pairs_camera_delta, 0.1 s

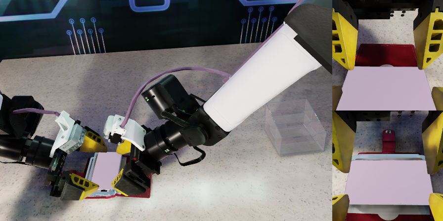R -96 117 570, -78 49 40, -2 -65 76, 84. L -142 118 571, 91 31 26, -1 65 -76, 94. Camera 495, -4 -75 -66

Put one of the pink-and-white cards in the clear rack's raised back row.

R: position x=+2 y=+1 z=+1 rotation rx=-0.1 ry=+0.0 rz=-0.5 grip=-4 | L: position x=-3 y=+3 z=+2 rotation rx=+0.0 ry=-1.2 rz=+0.7 grip=+1
